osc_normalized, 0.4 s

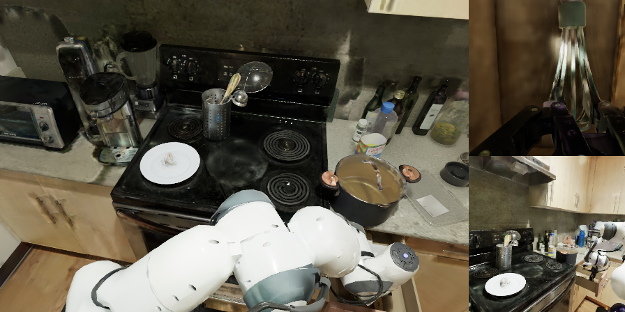R 309 -616 -112, 16 0 -99, -7 -100 -1, 26. Camera -139 -258 877, 72 9 -69, 13 -99 1

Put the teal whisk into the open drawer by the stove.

[-0.001, 0.003, -0.002, 0.000, 0.000, 0.000, 1.00]
